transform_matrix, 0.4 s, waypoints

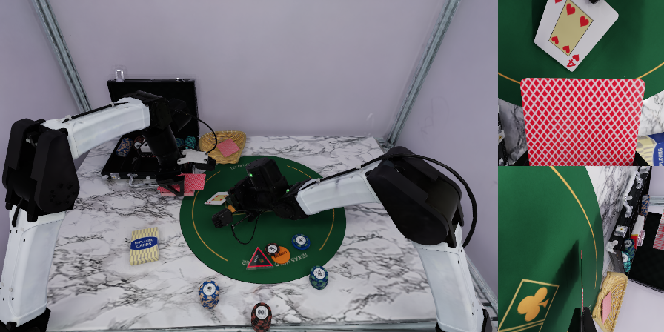R 375 43 56, 51 66 -55, 33 44 83, 0. L 385 177 99, 0 -18 -98, -100 -3 1, 63. Camera -160 -6 637, 76 0 -65, 0 -100 1
right matrix: -0.791 0.335 0.513 0.375 0.612 0.439 0.658 0.043 -0.005 0.834 -0.552 0.056; gripper: 0.000
left matrix: 0.030 -1.000 -0.001 0.385 -0.984 -0.029 -0.178 0.177 0.178 0.006 -0.984 0.099; gripper: 0.063

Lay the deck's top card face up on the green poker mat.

right matrix: -0.791 0.378 0.482 0.372 0.612 0.489 0.621 0.039 -0.001 0.786 -0.618 0.046; gripper: 0.018
left matrix: 0.046 -0.999 0.003 0.386 -0.983 -0.045 -0.179 0.179 0.179 0.006 -0.984 0.099; gripper: 0.057
